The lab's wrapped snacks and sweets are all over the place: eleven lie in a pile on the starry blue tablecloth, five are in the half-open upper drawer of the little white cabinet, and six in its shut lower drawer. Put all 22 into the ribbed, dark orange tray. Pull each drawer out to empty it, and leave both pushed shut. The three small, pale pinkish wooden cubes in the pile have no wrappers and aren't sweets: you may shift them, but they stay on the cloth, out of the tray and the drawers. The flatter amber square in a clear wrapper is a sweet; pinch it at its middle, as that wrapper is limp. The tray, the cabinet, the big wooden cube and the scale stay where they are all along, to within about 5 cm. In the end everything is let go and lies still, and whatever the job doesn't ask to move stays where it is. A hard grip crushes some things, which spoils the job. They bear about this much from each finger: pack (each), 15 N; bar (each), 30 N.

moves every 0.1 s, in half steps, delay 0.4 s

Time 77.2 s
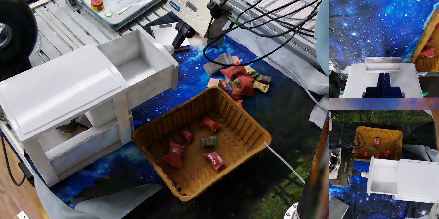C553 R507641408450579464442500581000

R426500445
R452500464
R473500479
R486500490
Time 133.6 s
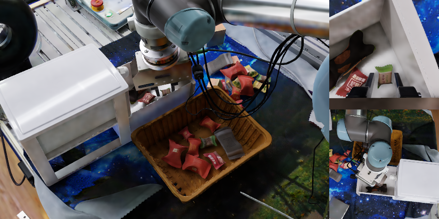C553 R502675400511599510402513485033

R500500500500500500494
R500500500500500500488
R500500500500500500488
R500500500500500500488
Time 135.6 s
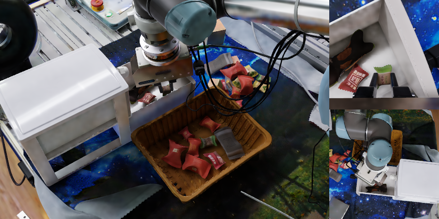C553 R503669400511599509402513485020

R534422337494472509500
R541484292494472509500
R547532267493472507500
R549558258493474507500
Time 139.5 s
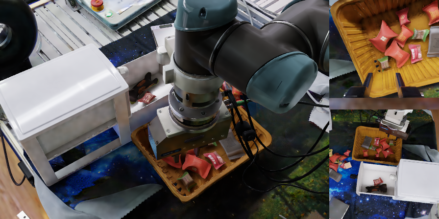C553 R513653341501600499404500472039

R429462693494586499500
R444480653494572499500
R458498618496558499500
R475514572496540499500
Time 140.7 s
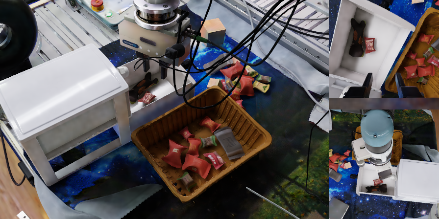C553 R496640386500600493415503552039

hold
hold
hold
hold
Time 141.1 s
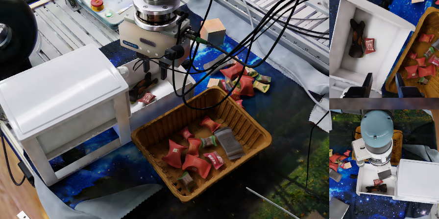C553 R496641386500600493415503553039

hold
hold
R484514521
R470530545
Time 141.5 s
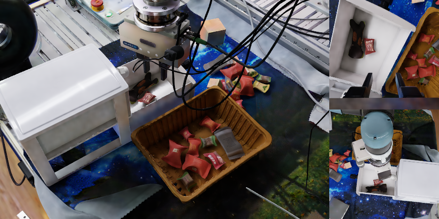C553 R496642386500600493415504553039

R457570561
R450606571
R464640548
R480664522
R492648502
R500620490
R502586489
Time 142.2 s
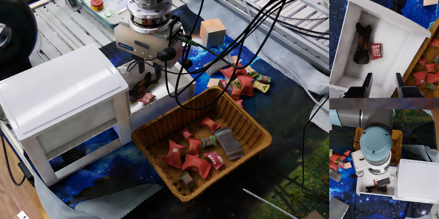C553 R492649392500600493415504553039

R500558492
R501542494
R499532496
R499522496
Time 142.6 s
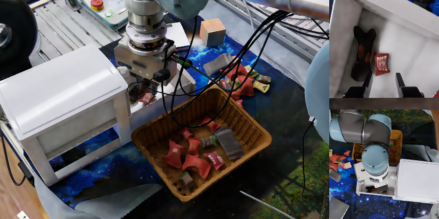C553 R490666394500600493415504553039

R498514498
R498508498
R498504498
R509502494
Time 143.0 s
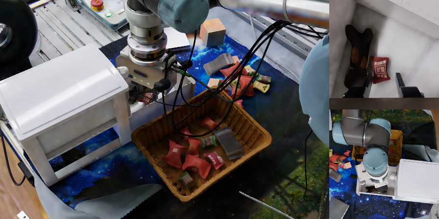C553 R490672393500600493415504553039

R520502488
R520500488
R519496490
R513496495
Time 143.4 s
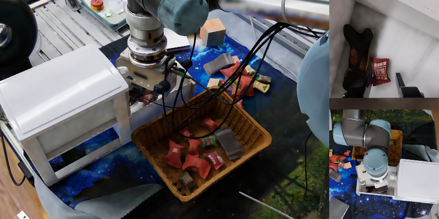C553 R490674393500600493415504553039

R508496498
R505500507500490498500
R505506515497480494500
R503506516497480494500
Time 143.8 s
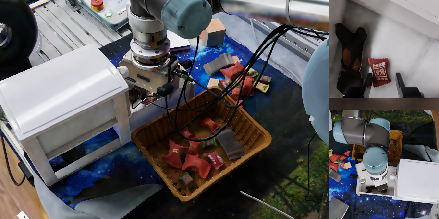C553 R492674392500600493415504553039

R502508512497484494500
R502506508497490496500
R501504504498494498500
R498502502500496498494
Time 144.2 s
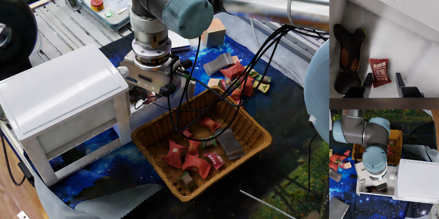C553 R493674392501600492414505550039

R498500500500498500494
R498500500500498500488
R498500500500500500488
R498500500500500500488
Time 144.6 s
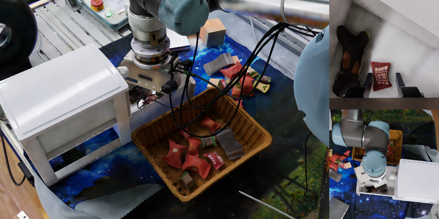C553 R494675393503600491411507545039

R500500500500500500488
R500500498500500500488
R500500498500500500494
R500500500500500500494
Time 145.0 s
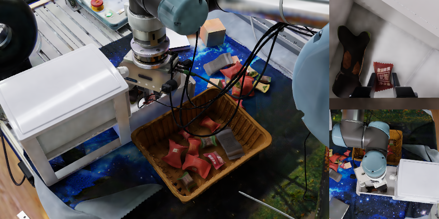C553 R493675393503600491411507544026

R500500500500500500494
R502500500500500500504
hold
hold
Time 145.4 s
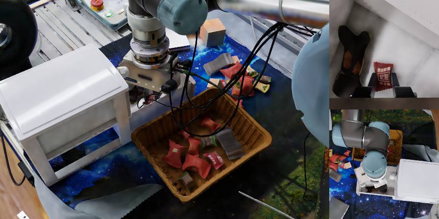C553 R493675393503600491411507544025

R500466502
R499434504
R501390504500492500500
R499356506502484502500
R517326493505464503500
R531308480507448503500
R575340445509432504500
R614378415509420506500
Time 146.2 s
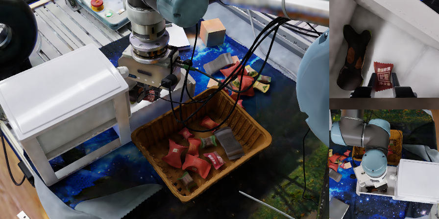C553 R493669393504600491410507543025

R651452385509416506500
R677516364507416507500
R661582375507420507500
R640630390507424507500
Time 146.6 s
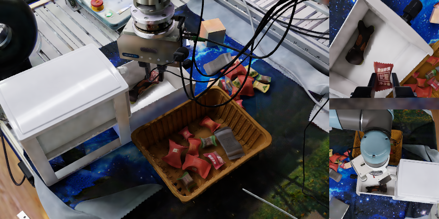C553 R496651392504600493405506529025

R588664430505440507500
R546680463503456506500
R514648487503474504500
R498610500500486502500
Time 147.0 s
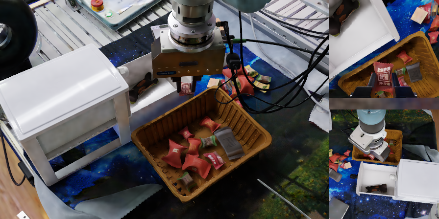C553 R516648376502600498400502491025

R494568503500492500500
R494538503
R496520503
R498510500
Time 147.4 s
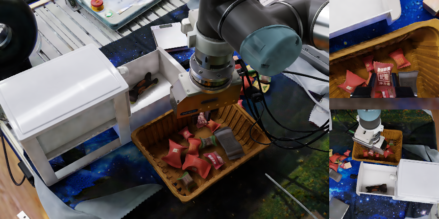C553 R524667370500600501404500471025

R498506500500500500514
R498502500500500500512
R500500500500500500509
hold
